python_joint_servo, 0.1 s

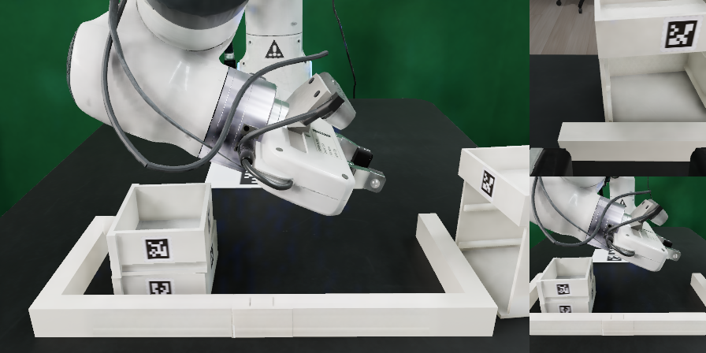R joints -19 40 9 -111 65 108 77, 563 69 111, -1 93 -37, 100 0 -3, 39. Camera 1018 -33 296, -92 1 -39, 2 100 -2
arm.servo_j([-0.328, 0.692, 0.164, -1.932, 1.139, 1.891, 1.348])
arm.gripper.move(0.039)

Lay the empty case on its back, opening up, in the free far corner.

arm.servo_j([-0.330, 0.718, 0.184, -1.932, 1.191, 1.916, 1.302])
arm.gripper.move(0.040)
